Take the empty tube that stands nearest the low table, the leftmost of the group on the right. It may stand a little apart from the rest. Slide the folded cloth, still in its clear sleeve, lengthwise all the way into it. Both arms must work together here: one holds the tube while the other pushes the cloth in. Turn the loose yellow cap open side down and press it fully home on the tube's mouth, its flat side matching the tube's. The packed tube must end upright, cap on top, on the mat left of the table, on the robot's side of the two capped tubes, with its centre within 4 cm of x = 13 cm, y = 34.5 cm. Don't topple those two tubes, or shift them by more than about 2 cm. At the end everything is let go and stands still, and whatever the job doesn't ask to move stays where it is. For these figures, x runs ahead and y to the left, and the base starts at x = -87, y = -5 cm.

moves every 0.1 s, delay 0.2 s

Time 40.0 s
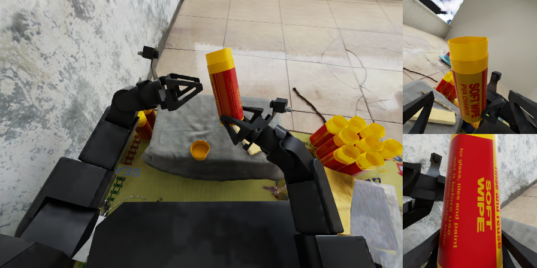C561 R518597321423494564559534573065e572609217 L500581331598488517506440420099e422598255

B488492482
B492488482
B495485481
B497483481
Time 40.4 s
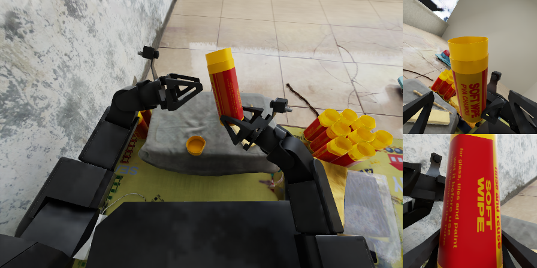C560 R518595321424494564559534573065e572607217 L501579330598488516506440420099e423596255

B497483481
B497483482
B496483482
B496484482
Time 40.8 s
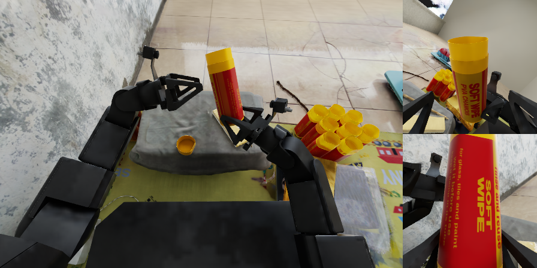C561 R519596319423494564559534573065e573608215 L502580329598488516506440420099e424597253

B496484481
B496484481
B497483481
B497483481
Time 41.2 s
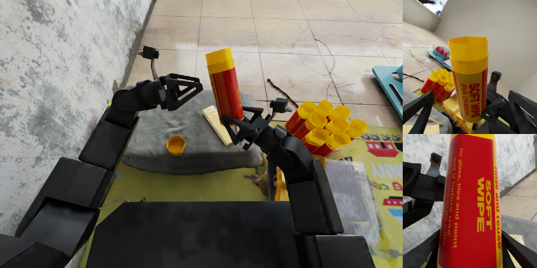C560 R518596321423494563558534574065e573608218 L501580331598488518507440420099e424597254

B497487487
B498492493
hold
hold
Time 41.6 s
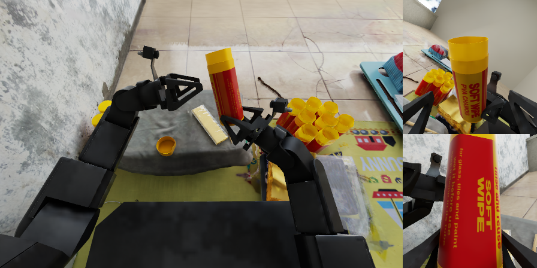C561 R517597321423494564558534574065e571608218 L500580330598488517507440420099e421597254

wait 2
L503499501
L506498501499499500500
L514497503
L521494502499500499500
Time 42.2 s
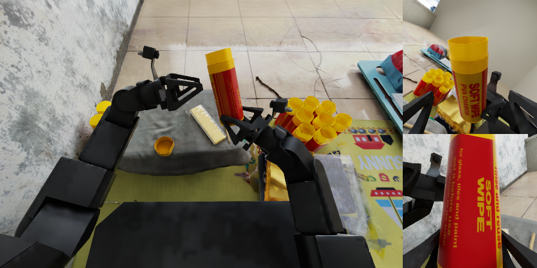C560 R517598322423494563558534574065e571610218 L500583332598489518508439421099e423600255

L527491503498500498500
L528489504
L519489502
L515491502
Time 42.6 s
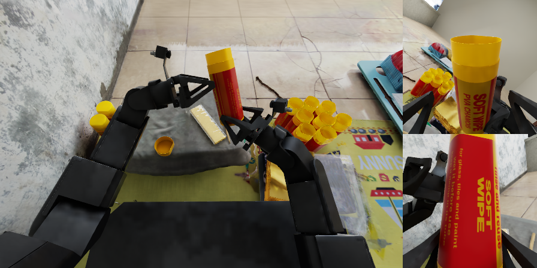C560 R517598322423494563558534574065e571610218 L509582333597489520508436424099e428601256

L514495503501499500500
L516494502
L513494501
L509496502
